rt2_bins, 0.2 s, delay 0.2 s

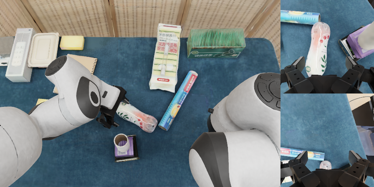R 334 -237 265, 0 0 -100, -93 37 0, 85. L 432 33 127, -12 -43 -89, -92 38 -6, 85. Camera 222 -34 865, 37 0 -93, 1 -100 1

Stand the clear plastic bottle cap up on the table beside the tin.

0 128 128 128 128 128 128 0 129 122 128 134 126 124 1
